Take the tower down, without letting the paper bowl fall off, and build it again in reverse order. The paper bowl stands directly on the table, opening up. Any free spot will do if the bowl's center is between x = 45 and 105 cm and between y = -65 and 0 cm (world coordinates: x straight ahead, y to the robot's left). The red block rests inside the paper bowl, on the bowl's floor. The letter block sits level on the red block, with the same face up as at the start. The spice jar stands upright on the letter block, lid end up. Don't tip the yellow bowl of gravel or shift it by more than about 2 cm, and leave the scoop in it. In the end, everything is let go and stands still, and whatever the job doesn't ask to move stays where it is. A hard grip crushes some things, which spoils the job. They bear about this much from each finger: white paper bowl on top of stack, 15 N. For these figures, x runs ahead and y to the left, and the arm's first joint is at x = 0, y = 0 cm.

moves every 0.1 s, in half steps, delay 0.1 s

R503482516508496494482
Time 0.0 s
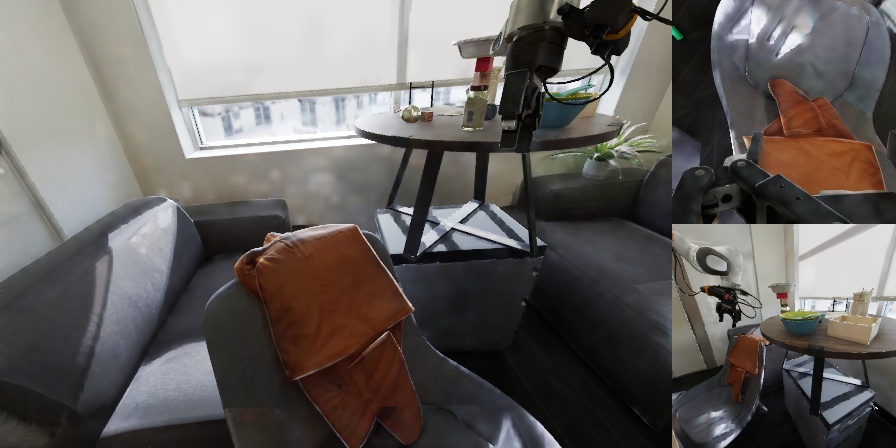C528 R574530359486595473429471435089e635425277

R503464531519494489482
R507440554531490482485
R504420568540488477500
R506408576546488475500
R505404579548488474500
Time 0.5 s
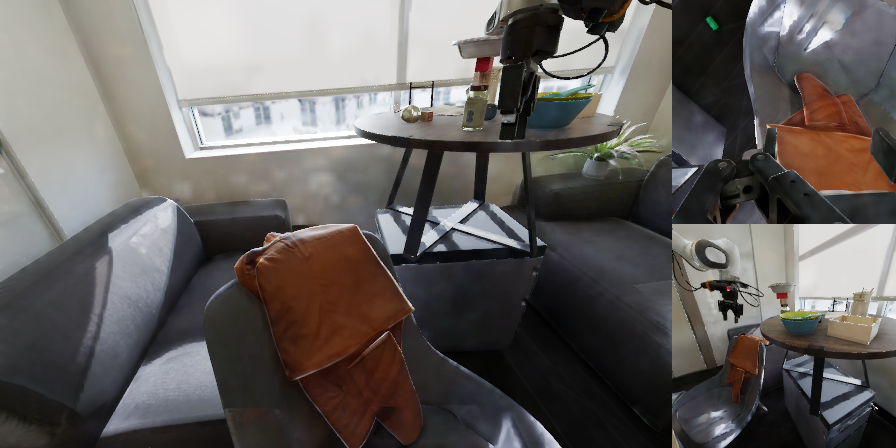C528 R575523366496599485432487428071e635425276

R508408580548488474500
R508410580548488474500
R508414580548488474500
R508416582548488474500
R508416582548488474500
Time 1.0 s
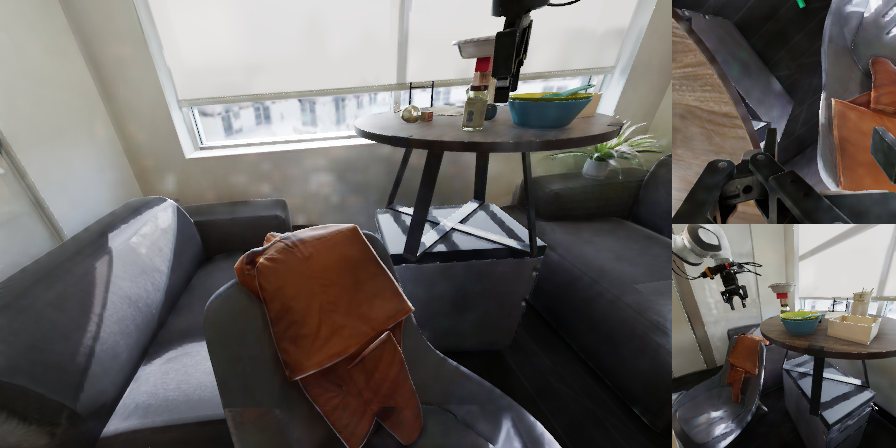C528 R577508380514598515440520422071e635425273

R508418582546488475500
R508418582547488477500
R508420582547488477500
R511420583547488477500
R510422581547488477500
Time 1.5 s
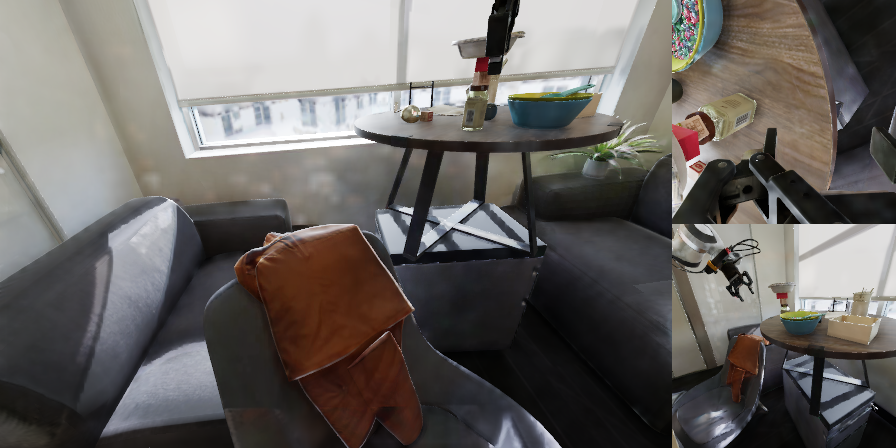C528 R578494394527586544454551427071e634425272

R508424582546486475500
R506426581548486474500
R503432580547486477500
R502438578543486478500
R500462555529490487500
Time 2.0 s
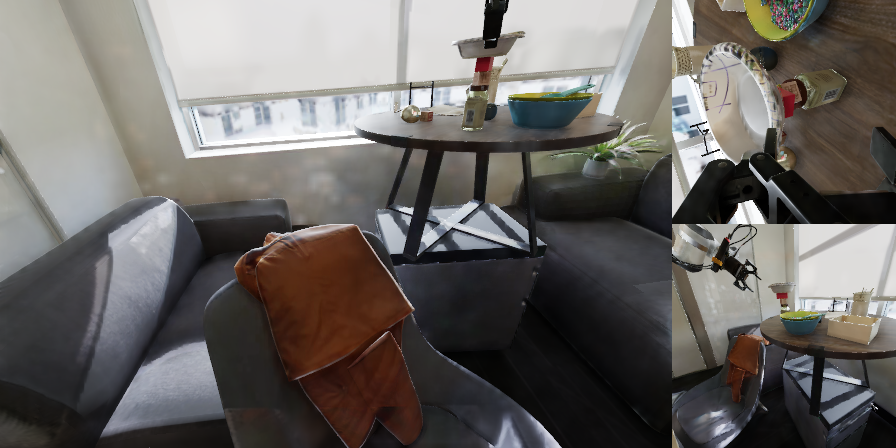C528 R580480408535564569472577443071e633425272

R500480533516494493500
R497492517508498499500
R496494511506498499500
R498494510
R498496510
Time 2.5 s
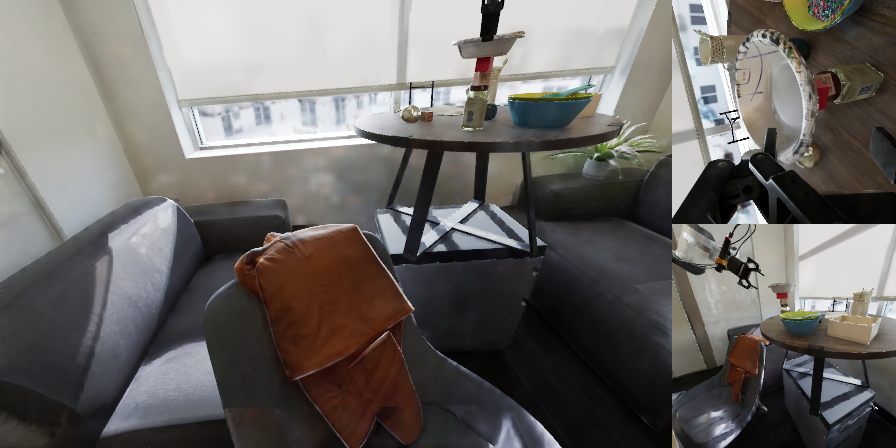C528 R580477413536556575477583449071e632425273

R500498509
R500500504
hold
hold
hold
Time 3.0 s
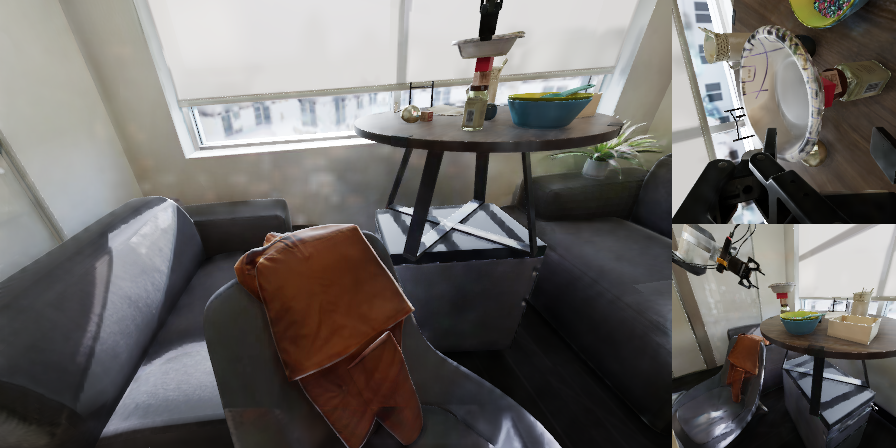C528 R580477414535555576477584450071e632425273

hold
R508514514
R518526529
R523538540
R524540544
R520536539
R512522527
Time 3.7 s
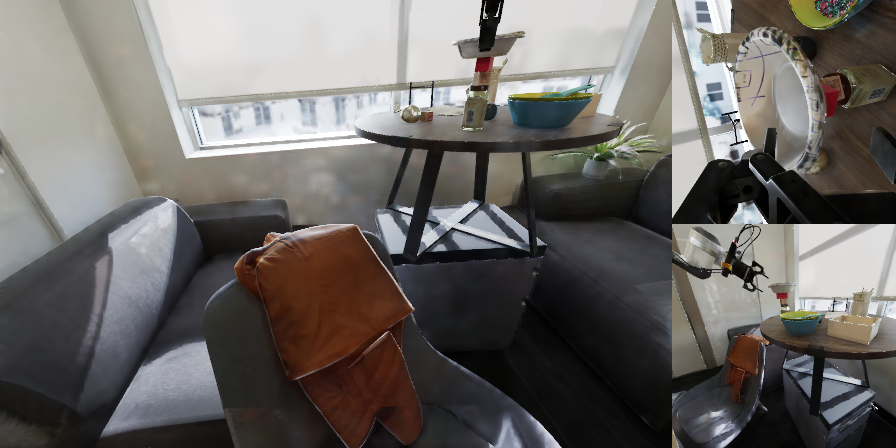C528 R583482419535554576478584451071e631425276

R508516523
R506510519
R506508519
R509508520
R509508520
